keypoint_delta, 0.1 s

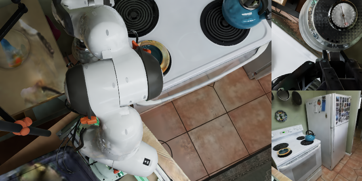R -188 1089 472, -10 98 -19, -89 -1 45, 25. Camera 1229, 0 98 19, 100 0 0

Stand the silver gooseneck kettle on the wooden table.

R466497465481502518526502497
